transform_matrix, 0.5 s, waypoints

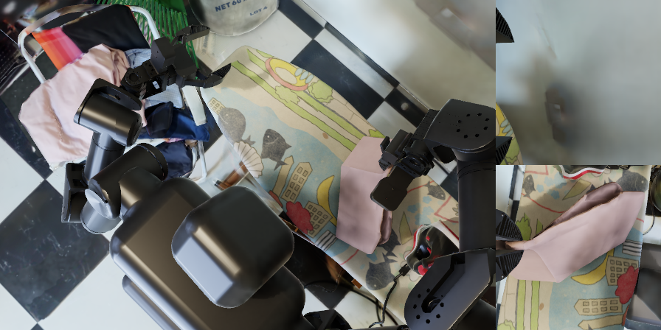R 408 -129 235, 0 -5 -100, -14 99 -5, 9. L 372 335 193, 93 -26 -24, -28 -96 -4, 94. Camera 77 -18 1221, 12 11 -99, 69 -73 0
right matrix: -0.990 -0.140 0.003 0.408 -0.140 0.989 -0.045 -0.129 0.004 -0.045 -0.999 0.235; gripper: 0.009
left matrix: 0.223 -0.278 0.934 0.372 -0.105 -0.960 -0.260 0.335 0.969 -0.040 -0.243 0.193; gripper: 0.094

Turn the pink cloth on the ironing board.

right matrix: -0.995 -0.101 0.005 0.407 -0.101 0.994 -0.032 -0.115 -0.002 -0.032 -0.999 0.237; gripper: 0.000
